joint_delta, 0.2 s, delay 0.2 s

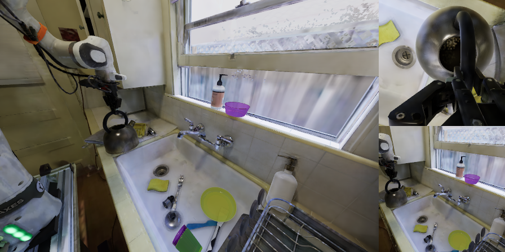R joints 31 -9 11 -141 1 129 19, 334 298 247, -5 -3 -100, -35 94 -1, 19. Camera 239 -460 499, 58 67 -46, 76 -65 1

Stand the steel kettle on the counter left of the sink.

R504501502479513538499482
